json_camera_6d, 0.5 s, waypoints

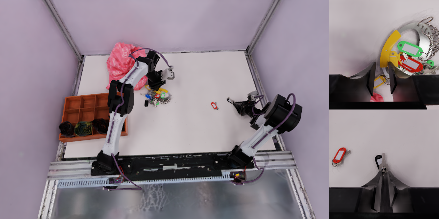R 420 -35 1068, -50 -64 59, 86 -45 24, 15. L -45 -137 1118, 46 36 81, 9 89 -44, 28. Camera 947, 0 -47 -89
{"right": {"position": [0.420, -0.035, 1.068], "rotation": [-0.106, -0.626, -0.773, 0.861, -0.446, 0.243], "gripper": 0.015}, "left": {"position": [-0.045, -0.137, 1.118], "rotation": [0.886, -0.276, -0.374, 0.090, 0.891, -0.444], "gripper": 0.028}}

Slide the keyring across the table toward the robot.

{"right": {"position": [0.420, -0.035, 1.068], "rotation": [-0.106, -0.626, -0.773, 0.861, -0.446, 0.243], "gripper": 0.015}, "left": {"position": [-0.043, -0.135, 1.119], "rotation": [0.888, -0.267, -0.374, 0.081, 0.892, -0.444], "gripper": 0.027}}
